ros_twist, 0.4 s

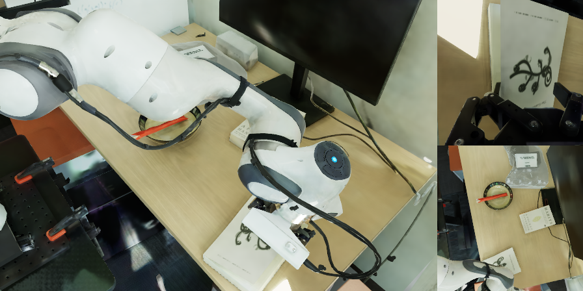R 519 -445 86, -3 25 -97, -19 95 25, 88. Camera 137 -711 861, 44 52 -73, 77 -64 0

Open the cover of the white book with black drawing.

twist: {linear: {x: -0.001, y: 0.003, z: 0.006}, angular: {x: 0.00, y: 0.00, z: 0.00}}
gripper: {position: 0.088}
